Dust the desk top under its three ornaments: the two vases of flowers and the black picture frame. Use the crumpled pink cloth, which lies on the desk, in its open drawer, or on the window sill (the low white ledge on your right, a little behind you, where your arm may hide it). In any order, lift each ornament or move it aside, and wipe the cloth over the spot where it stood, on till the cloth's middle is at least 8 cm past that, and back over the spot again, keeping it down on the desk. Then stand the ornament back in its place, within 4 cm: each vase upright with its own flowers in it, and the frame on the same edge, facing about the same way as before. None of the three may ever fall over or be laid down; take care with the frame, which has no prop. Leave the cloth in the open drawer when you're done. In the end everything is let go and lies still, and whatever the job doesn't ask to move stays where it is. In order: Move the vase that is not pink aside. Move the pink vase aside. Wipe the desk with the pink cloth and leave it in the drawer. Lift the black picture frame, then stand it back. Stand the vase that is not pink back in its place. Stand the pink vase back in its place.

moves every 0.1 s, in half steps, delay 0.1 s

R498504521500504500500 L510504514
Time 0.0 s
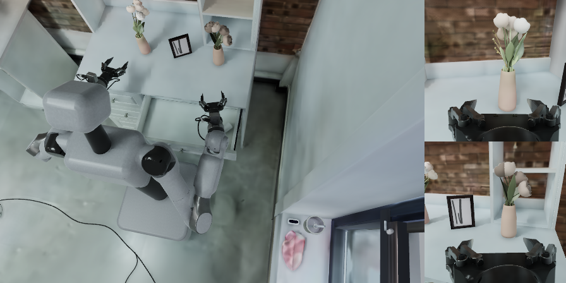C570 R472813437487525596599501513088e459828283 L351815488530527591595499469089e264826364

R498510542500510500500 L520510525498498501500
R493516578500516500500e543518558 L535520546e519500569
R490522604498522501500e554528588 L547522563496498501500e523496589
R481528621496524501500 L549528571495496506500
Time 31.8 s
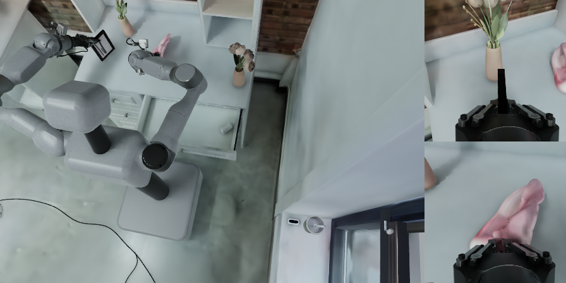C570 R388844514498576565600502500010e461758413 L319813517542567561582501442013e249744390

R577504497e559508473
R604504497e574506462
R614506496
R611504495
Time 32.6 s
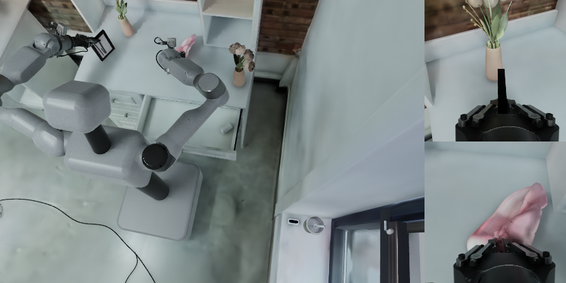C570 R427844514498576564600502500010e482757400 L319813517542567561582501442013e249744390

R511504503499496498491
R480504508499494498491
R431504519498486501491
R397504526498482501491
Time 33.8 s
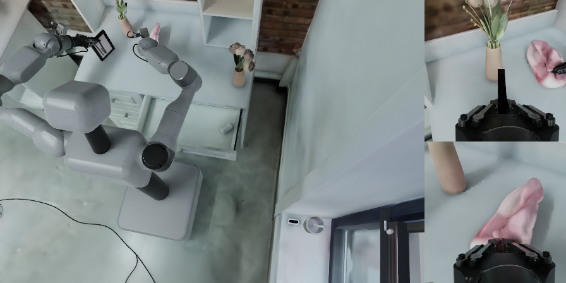C570 R374844529476577560594502534010e453757417 L319813517542567561582501442013e249744390

R442506447500492500491
R458504406
R468506376
R461506368
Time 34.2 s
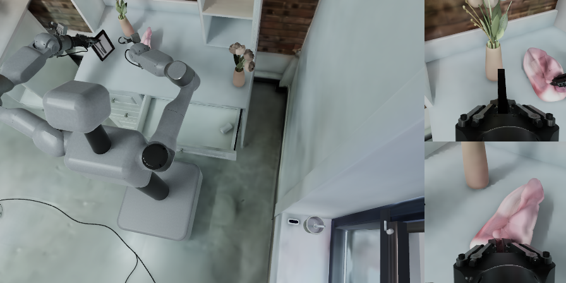C570 R367844515476576561593501536010e453757417 L319813517542567561582501442013e249744390

R462506365496496499491
R465506368496496499491
R472506396
R478506423
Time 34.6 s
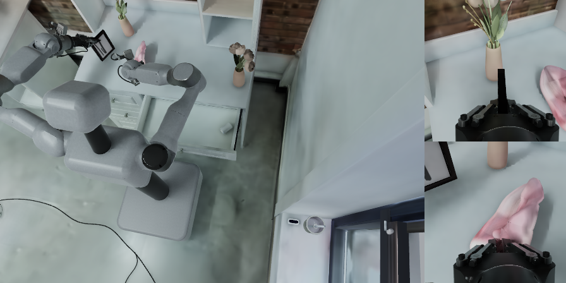C570 R361844492475576560593501537010e458755415 L319813517542567561582501442013e249744390

R491506459
R496506480e508512498
R501504491e508512498
R500504494
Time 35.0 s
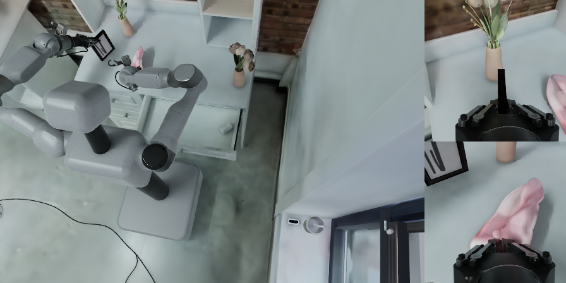C570 R359844488475577559593502538010e459756414 L319813517542567561582501442013e249744390

R500504494
R501504496
R501504496
R501504496
R501504497
R505504515
R508504531
R518502566
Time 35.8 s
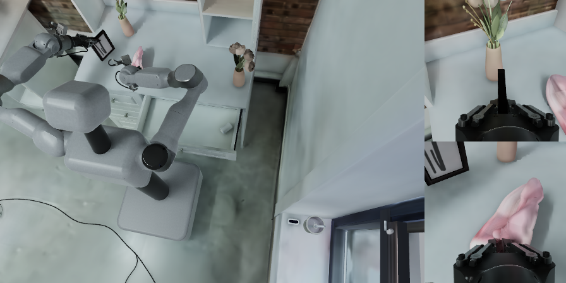C570 R359844489474577558592502538010e459756414 L319813517542567561582501442013e250743390

R526504590
R534504609e483516507 Le507480502
R534504611e476516510 Le509476501
R533502607
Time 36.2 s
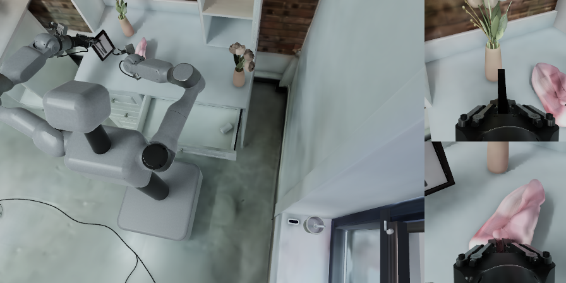C570 R363844508473577558592502539010e455758416 L319813517542567561582501442013e250742390

R534502604
R530502583
R527502561
R526502515502504499491 Le509476503
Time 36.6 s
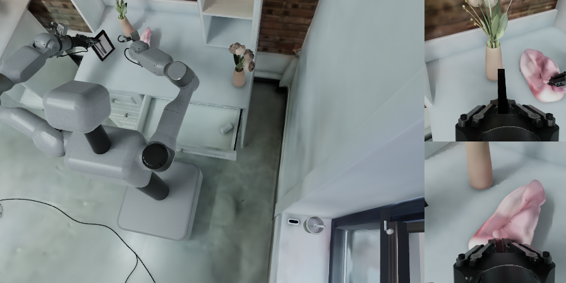C570 R367844524474577558592502538010e451759417 L319813517542567561582501442013e251740391

R528502481502506499491 Le511474503
R537502438497510499491e551478482 L510500499501502502490
R542502412497512499491e563472474 L528500496500506500490
R550502392499512498491 L554502492500510500490
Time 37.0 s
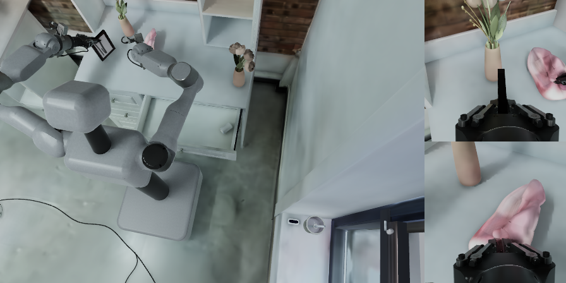C570 R375844515479577561595502530010e459757414 L321813517543567560580501441013e253738392

R553500379497514499491 L568502489500512500490
R551498375496514501491 L590502485500518500490
R548498376498514501491 L603502483500520500490
R548494376496516499491 L616502481498524501490
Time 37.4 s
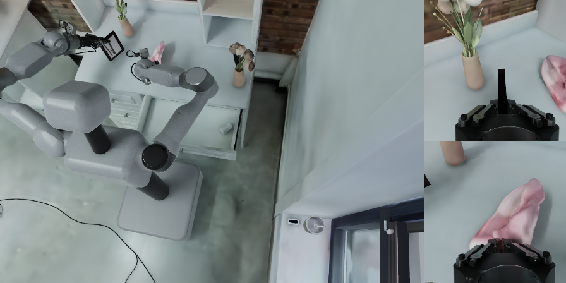C570 R387844495486577562598502519010e472754407 L336813515549567556574501433013e257735397

R545490375492516500491 L618502482498526501490
R542482378488520502491 L618502489500524500490
R540476379484524503491 L617502491500524500490
R537470384484522503491 L618502495500522500490e557500556
